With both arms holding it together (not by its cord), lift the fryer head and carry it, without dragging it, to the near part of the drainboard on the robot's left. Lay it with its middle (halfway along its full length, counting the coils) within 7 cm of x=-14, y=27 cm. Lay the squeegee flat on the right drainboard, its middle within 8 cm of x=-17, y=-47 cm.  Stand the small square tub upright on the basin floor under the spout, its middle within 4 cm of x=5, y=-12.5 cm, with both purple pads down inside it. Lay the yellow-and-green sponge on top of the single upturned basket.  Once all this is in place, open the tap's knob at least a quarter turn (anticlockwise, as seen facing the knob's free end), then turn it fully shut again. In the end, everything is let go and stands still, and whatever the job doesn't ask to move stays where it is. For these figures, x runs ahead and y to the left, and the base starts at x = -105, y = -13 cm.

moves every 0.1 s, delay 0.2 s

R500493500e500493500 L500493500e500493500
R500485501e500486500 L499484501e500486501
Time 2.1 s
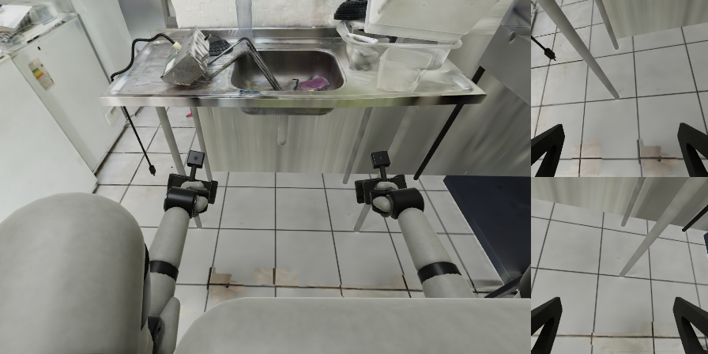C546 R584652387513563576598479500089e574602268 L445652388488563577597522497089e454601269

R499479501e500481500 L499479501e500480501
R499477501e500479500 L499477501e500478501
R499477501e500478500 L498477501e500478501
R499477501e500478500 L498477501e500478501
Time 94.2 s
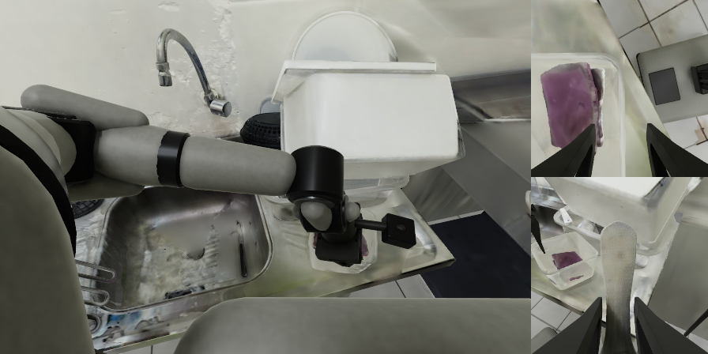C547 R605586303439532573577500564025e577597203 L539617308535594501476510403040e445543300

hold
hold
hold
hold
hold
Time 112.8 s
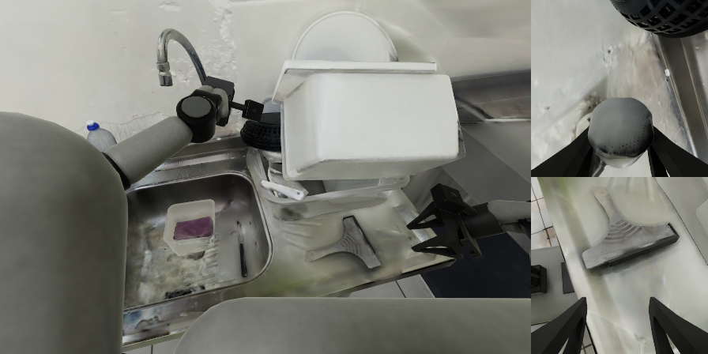C547 R575622320431571512518500598049e620520259 L470596402492569572474568432039e431563288

L499501499484503504500
L499501499484503504500
L499501499484503504500
L499501499484502503500
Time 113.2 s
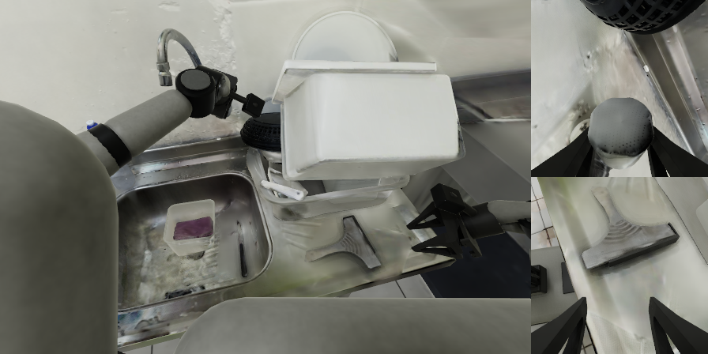C547 R575622320431571512518500598049e620520259 L470597402489582556466550420039e434556294

L500502498484502503500
L499502498484502503500
L500502498484501502500
L499501498485501502500
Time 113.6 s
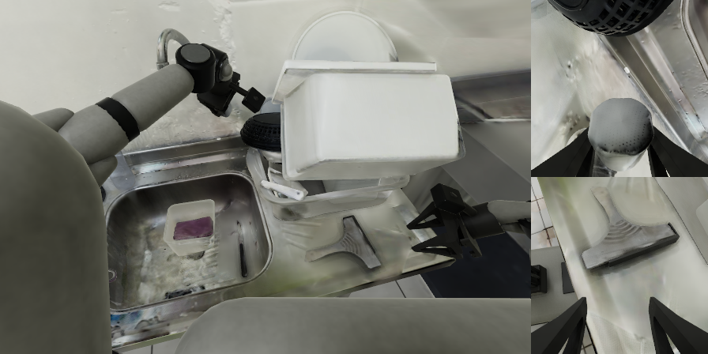C547 R575622320431571512518500598049e620520259 L470597402486592537460529413039e439551299

L499501498486501502500
L499501498487501503500e524477513
L499501498488500504500e526474513
L498499498488500505500
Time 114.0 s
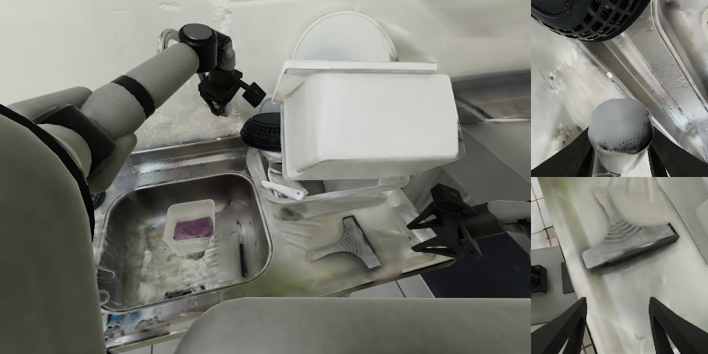C547 R575622320431571512518500598049e620520259 L470597401482597519458510410039e448546305

L499499499493500502500
hold
L498501499
L498501499
